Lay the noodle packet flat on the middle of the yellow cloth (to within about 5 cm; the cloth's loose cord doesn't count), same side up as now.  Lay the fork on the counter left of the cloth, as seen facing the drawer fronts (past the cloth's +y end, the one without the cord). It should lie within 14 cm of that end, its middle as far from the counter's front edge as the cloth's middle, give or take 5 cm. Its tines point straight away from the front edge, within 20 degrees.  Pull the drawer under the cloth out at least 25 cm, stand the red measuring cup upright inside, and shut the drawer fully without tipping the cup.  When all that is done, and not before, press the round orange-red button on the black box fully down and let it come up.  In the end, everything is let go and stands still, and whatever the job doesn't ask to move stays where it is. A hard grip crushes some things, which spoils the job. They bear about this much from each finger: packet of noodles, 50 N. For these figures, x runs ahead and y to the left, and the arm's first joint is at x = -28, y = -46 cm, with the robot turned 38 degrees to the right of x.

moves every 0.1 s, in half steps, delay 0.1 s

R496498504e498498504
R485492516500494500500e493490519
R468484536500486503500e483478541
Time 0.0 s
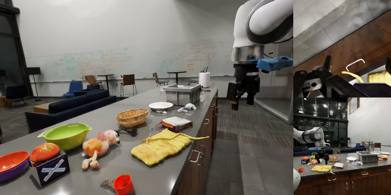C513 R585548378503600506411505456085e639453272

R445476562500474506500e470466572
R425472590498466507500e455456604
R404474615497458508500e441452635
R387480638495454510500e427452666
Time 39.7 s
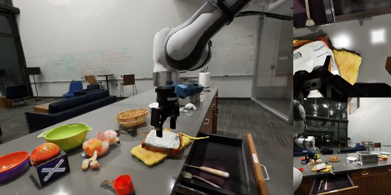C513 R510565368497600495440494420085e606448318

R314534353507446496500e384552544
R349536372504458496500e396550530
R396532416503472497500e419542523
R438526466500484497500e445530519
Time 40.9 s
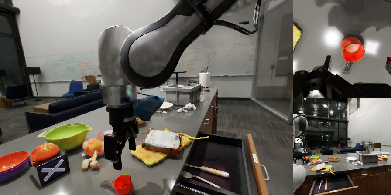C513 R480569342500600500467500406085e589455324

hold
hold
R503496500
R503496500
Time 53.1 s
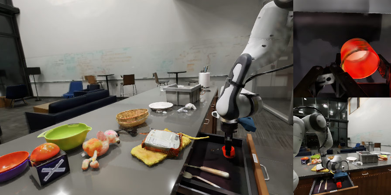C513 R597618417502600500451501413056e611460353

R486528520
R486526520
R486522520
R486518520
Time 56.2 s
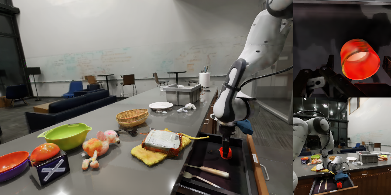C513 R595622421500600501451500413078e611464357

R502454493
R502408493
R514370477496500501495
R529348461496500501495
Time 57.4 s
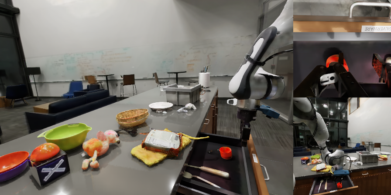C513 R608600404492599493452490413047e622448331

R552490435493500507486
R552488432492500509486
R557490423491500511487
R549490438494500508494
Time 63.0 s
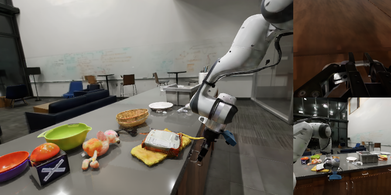C513 R560624416462593500457483411018e607469362

R485514516
R485514516
R485512513
R487508512
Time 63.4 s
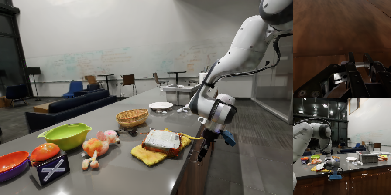C513 R559625417464593499457483411018e606470362

R485502510
R487500509
R487498509
R487498509
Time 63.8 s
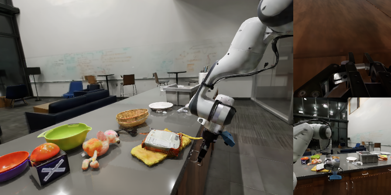C513 R559626417464593499457483411018e605471363

R487498509
R487498509
R487496509
R488496508
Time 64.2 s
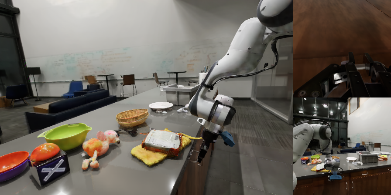C513 R559626417464593499457483411018e605471363

R488494508
R488494508
R488494508
R515494492
R540494478
R557494468
R581482455
R600472438
R587470439
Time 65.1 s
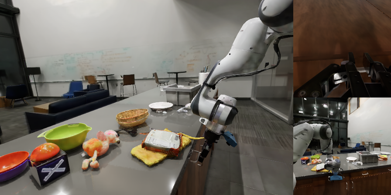C513 R563626417463593500457483411018e608470363

R563434447506500495500
R537400457509500489500
R522372462514500485500
R522356462515500481500
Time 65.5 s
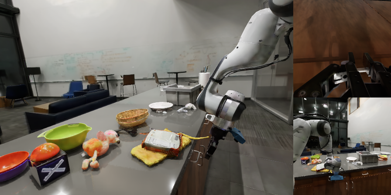C513 R568619416464593502457486411018e611464357

R524362463514500480500
R528374465513502481500
R517388474508500482506
R507398486504498486506
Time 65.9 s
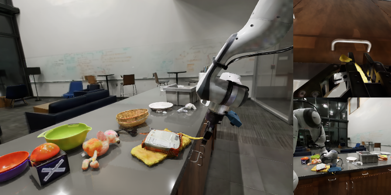C513 R565599417472595510458497409019e610453340

R486410505501498489513
R470420521498496491509
R457430536496494493515
R448436546496494493508
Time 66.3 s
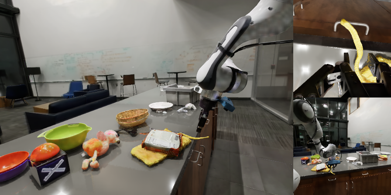C513 R558583420476596511460501408033e613449331

R443442553495494494515
R440448556493494493508
R437454561493494493515
R435458565493492493508
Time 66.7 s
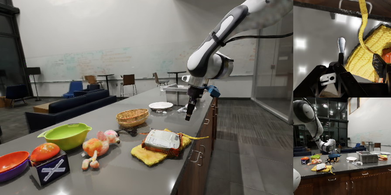C513 R546570428477597510464501407049e611450332

R432458568493492493515
R431458569493492493508
R457480551495496494507
R481502533495498494500
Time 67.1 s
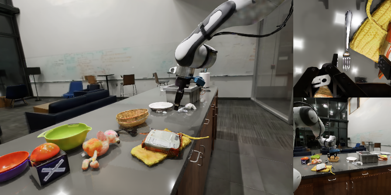C513 R534559437479597508468501405066e608453338

R503520516496500496500
R515528505496500496500
R520526498
R520522496
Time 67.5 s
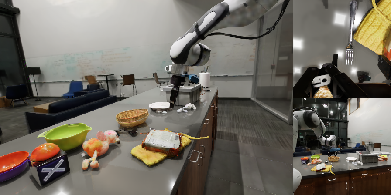C513 R531558440480598507469501405065e605455341

R517518495
R512512495
R509506495
R506502495
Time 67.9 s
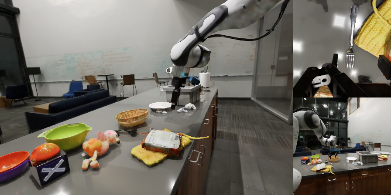C513 R533561441481598506468500405065e605455342

R503500495
R503498497
R503496497
R503496497
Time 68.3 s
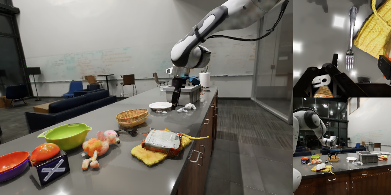C513 R533561440481598506468500405065e605455342

R501496499
R501496499
R501496499
hold
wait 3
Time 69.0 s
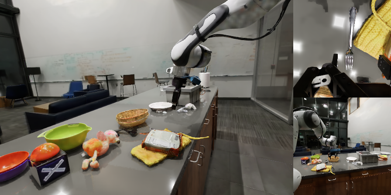C513 R533561440481598506469500405065e605455341

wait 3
R474518510499500499492
R451536517499500496492
R428552524498500494494
R433548524
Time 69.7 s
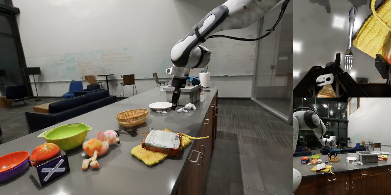C513 R532562440482598506470500405057e605456342

R424554532499504496493
R421556538498504494492
R412560543498504494492
R428548537498504494500
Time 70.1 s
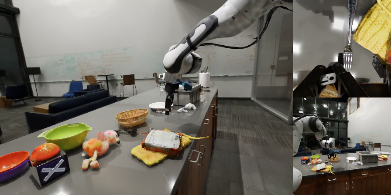C513 R523569441484599505471500404050e599461348

R427554535496504493493
R427556535495504491493
R420560536496504490494
R436550530498504491500
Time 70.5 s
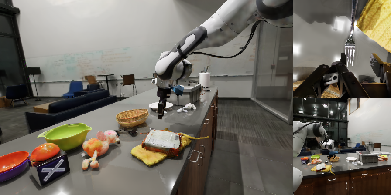C513 R514575445486599504471500404042e593468354

R447562528498506491500
R462566523496506493500
R470568521496506493500
R475564520498504491500
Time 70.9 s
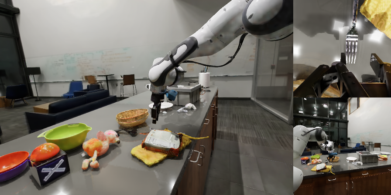C513 R507582447487599504471500404042e588476358

R476556516498504491500
R479542513499504493500
R485534510499504493500
R490530509500504494500
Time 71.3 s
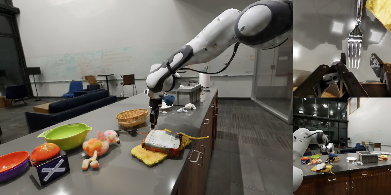C513 R504589448488599503471499404042e585481361

R494530508500504494500
R494528505500504494500
R493528507500504494500
R493528507500504494500
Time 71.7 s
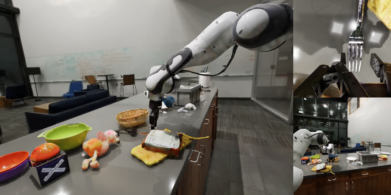C513 R504591448488599503471499404042e584483362

R491528508
R491528508
R491524508
R491520508
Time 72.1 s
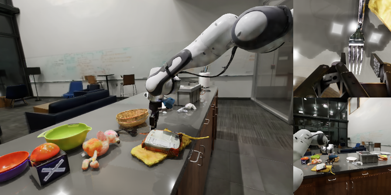C513 R504593448489599502471499404042e584484362

R491518508
R492516509
R493514507
R494510505
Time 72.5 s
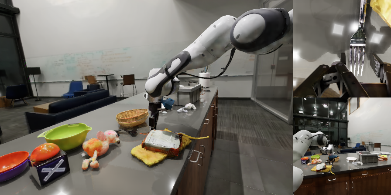C513 R504595449490599503470500405042e583485362

R497504503
hold
R504498499
R506498498
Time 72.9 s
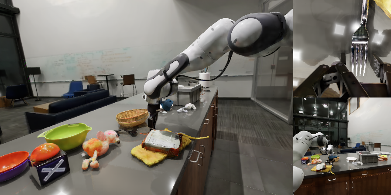C513 R503596450490599504469501405042e581487363

R506498495
R503498495
R502498496
R502498496
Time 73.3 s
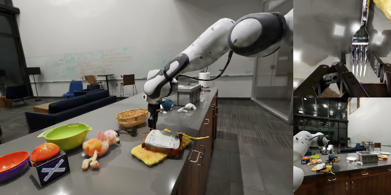C513 R503596450491600503469500405042e581487363

R502496496
R500496497
R500496497499500501460
R500496497499500501460
R500498497500500503460
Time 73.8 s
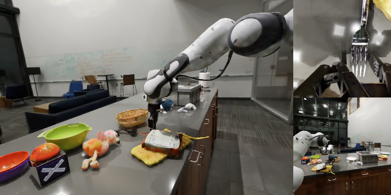C513 R503596449491600503469500405036e581487363

R502500496499500501469
R502500496499500501473
R502500496499500501473
R502500496499500501473
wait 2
R502500496
hold
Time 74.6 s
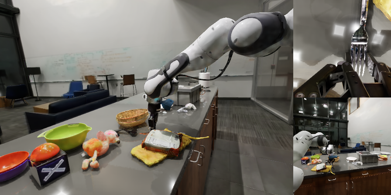C513 R503596450491600503469500405027e582487363

R500452497
R499404499
R495360488
R490336480
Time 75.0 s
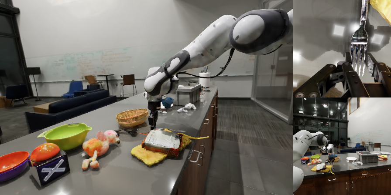C513 R503590449491600503469500405027e583484361

R479370455501502501490
R469416431501506501490
R463460413500510500490
R469490426499508499490
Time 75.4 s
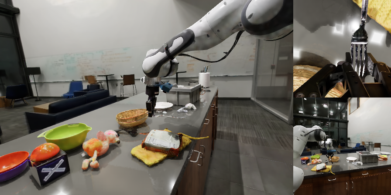C513 R501570444490599503469500405027e585475355

R470500427500508500490
R469500431501510501490
R465498427503512503490
R470494441504510502490
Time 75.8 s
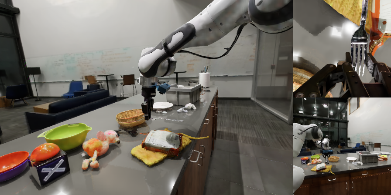C513 R496570431492600501467499406027e585471350

R466492437505510503490
R466492434505510503490
R462494427505510503490
R468494443505508503490
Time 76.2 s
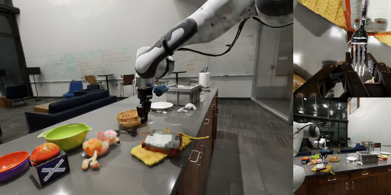C513 R491570420492600501464498407027e584468345

R467492441505510503490
R465492440507510502490
R460492431507510502490
R465494445507508502490e500488479
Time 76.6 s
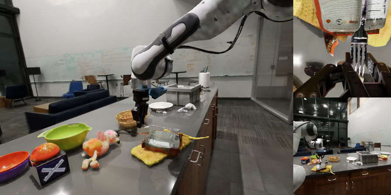C513 R487570408492600501461497408027e584465341

R464492444507508502490e500488479
R464492444508510503490
R461492438508510503490
R466494450508508503490
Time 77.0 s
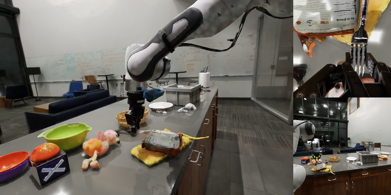C513 R482570397492600501458497409027e583463337

R462494445508508501490
R461496444508508501490
R457496436508510503490
R462496451508508503490
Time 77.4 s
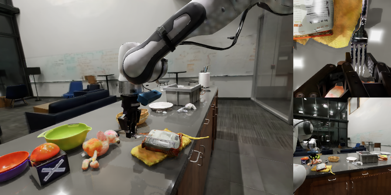C513 R478571385492600501456498410027e583462334

R466516455508508503490
R467536463508508503490
R466556461508508503490
R469548477507506502490
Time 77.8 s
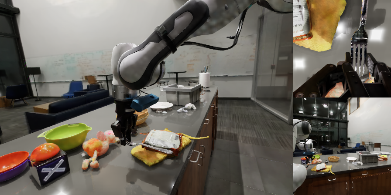C513 R475573376492600502453498412027e581462331

R471560491505504503490
R474564510507504505490
R476568518507504505490
R478566520507504505490
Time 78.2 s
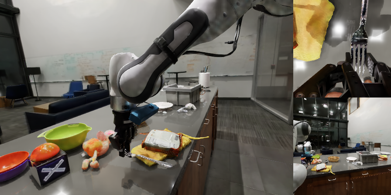C513 R474582371493600502452498412027e578464331

R476556521505502503490
R476542521508502503490
R475532523508502503490
R475526523508502503490
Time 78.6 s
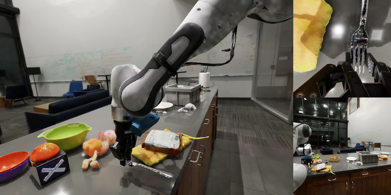C513 R474590370493600502452498412027e576467333

R476524521508502503490
R476520521507502505490
R476520521507502505490
R477520523508502503490
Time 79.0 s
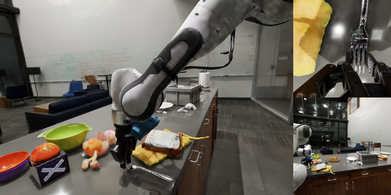C513 R473592371492600502452498412027e575468333

R477520523507502502490
R477520523507502502490
R476516521508502503490
R475512523507502505490
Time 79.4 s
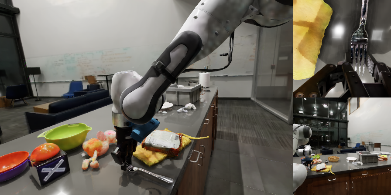C513 R474594371493600502452498412027e574469334

R475508523507502505490
R476506521508502503490
R476506521508502503490
R476506521508502503490
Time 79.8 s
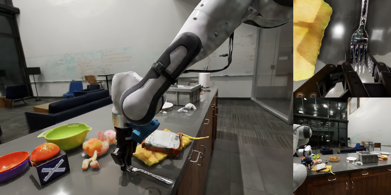C513 R474595371492600502452498412027e574469334

R478506517505502503490
R481504512
R487504506
R493500504
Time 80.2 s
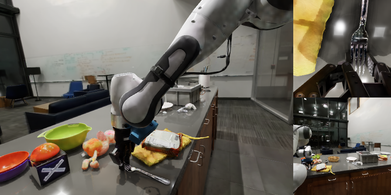C513 R471596373491599505451500413027e572470334

hold
hold
hold
R504500499
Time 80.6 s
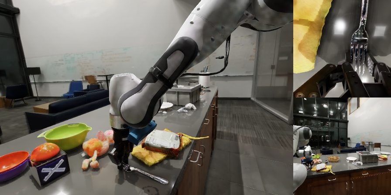C513 R470596373491599505451500413027e572471334

R504500499
R504500499
R504500499
R504500499
R504500499
R504500499
R504500499499500499520
R504500499499500499520
R504500499499500499520
R504500499499500499514
